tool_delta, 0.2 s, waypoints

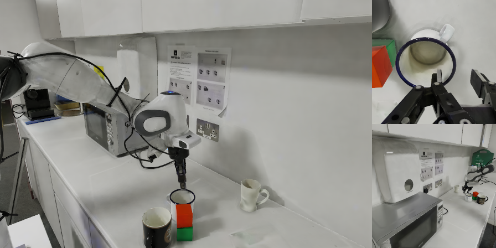R -1 470 723, 14 99 1, -6 0 100, 44. Camera 578, 1 31 95, 100 -2 0

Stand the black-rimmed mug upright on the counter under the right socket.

R509498531500501499501
